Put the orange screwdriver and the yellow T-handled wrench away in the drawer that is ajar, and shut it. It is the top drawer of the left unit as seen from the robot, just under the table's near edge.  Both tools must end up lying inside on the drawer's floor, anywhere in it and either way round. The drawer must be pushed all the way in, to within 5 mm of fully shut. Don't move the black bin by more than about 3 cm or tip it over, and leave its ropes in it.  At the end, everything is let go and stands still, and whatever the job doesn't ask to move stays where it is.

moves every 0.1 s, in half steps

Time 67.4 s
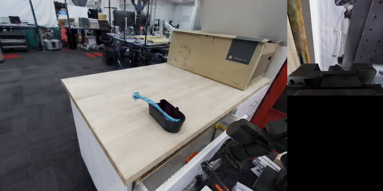C529 R575622334473589537561546435033

hold
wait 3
R491500509500502502500
R482500522501506506500
R472500535503506508500
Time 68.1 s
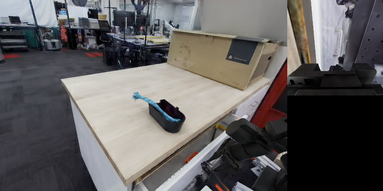C529 R574622335472588538560547435033

R463500546505506509500
R452494554508504513500
R440486559512500517500
R500500500500500500500
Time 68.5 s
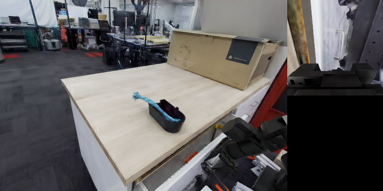C529 R573624338474589538561546435033

R500500500
R509502493
R509504493
R509504493
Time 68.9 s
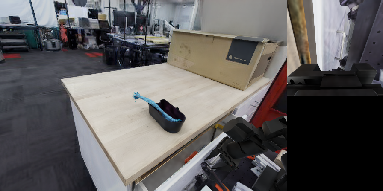C529 R573623338473588539561547436034

R509506495
R511508493
R509508493
R504506500498504498500
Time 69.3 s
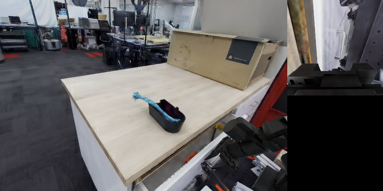C529 R573623338472588539560548436034

R498504504498504500500
R493502511500504502500
R488500515500506504500
R480498520501504506500
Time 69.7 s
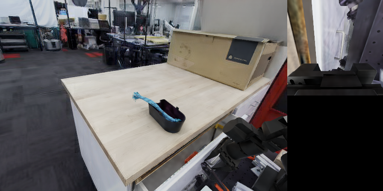C529 R573623338473588539560547436034

R475494527503504510500
R464490540505504511500
R455488551510504513500
R441484567514504517500
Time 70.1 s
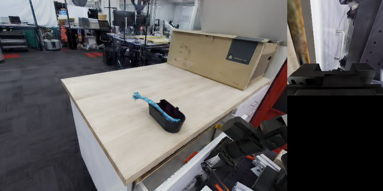C529 R573624338473589537561545435031

R432486580518506520500
R500500500500500500500
R500500500500500500500
R508484485
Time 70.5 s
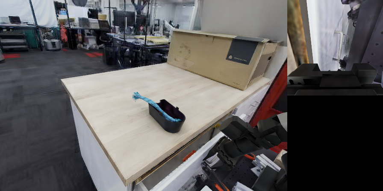C529 R573625339474590536562544435035

R509494489
R513506487496500496500
R511508491495502494500
R509508493
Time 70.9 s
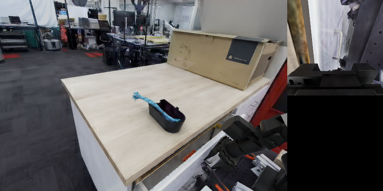C529 R573624338473589536562544435035

R506504495
R506504497
R504504498
hold
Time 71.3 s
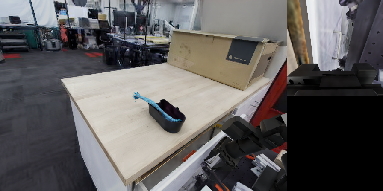C529 R574624338474590535562544434035

hold
R508492503500500502500
R513484507502500504500
R513478513505500506500
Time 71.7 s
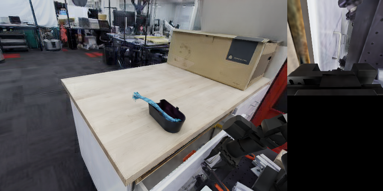C529 R574622339473589537560545434035

R510478517505500508500
R500488518505498506500
R490494519505496506500
R479496525505496508500
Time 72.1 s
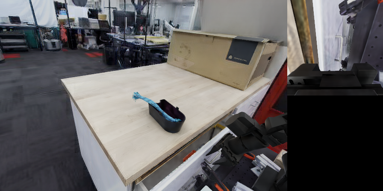C529 R576621341473588539558547434035

R468496534507496511500
R451492546512496515500
R438484557516494518500
R425478567519494522500
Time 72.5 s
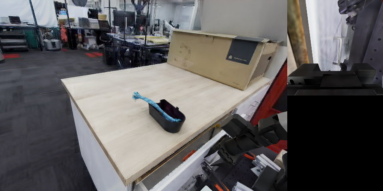C529 R576626343478590537560542432033

R416466578523496528500
R500500500500500500500
R500500500
R507486493
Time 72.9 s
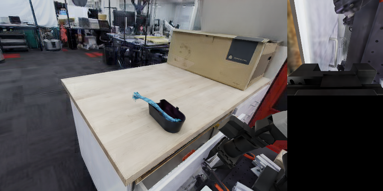C529 R577628342480592535562539432034

R500486498505502506500
R502492498
hold
hold
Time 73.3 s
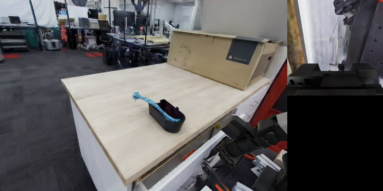C529 R577627342479591536561541432034

hold
hold
R496488500503498506500
R494478499503498510500
R492468497504498514500
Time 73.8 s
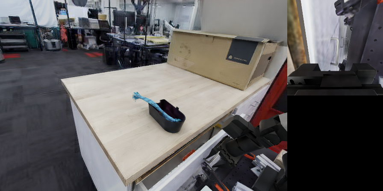C529 R577626342478590537560542432034

R491466493504498514500
R493470489501496512500
R492474487501496510500
R490478487501496508500
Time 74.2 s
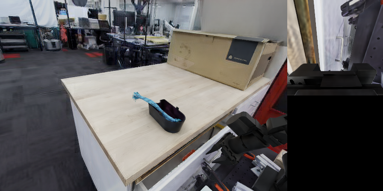C529 R575620342471586541557550435034

R489480487503496508500
R491486491501498506500
R494492497
hold
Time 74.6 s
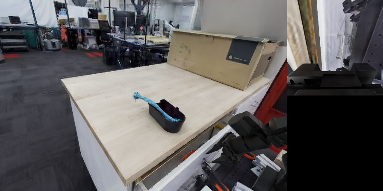C529 R574618341468585542556552436034

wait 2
R492496505502500502500
R487494511504498504500
R482492516505498506500
R476492523507498505500
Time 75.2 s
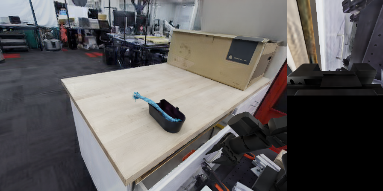C529 R574618341469585541556552436034

R471490527507498507500
R467486532509498509500
R464480536511498511500
R462476538511498513500
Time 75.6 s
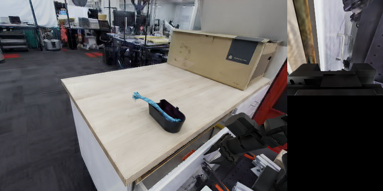C529 R573621342470586541557551435034

R460474541511496513500
R455470545514498515500
R449466550516498516500
R443462553516498520500
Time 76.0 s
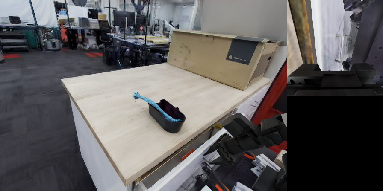C529 R573623343472587540558548435033

R442460557519498522500
R440458559519498522500
R438460559519498522500
R438460557518498520500
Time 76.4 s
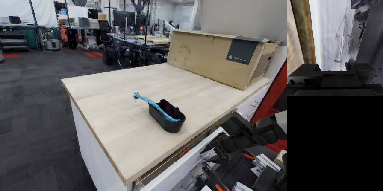C529 R571624346471587541558550435033

R440462557516498520500
R440462555516498520500
R442462557516498520500
R442462555518498520500
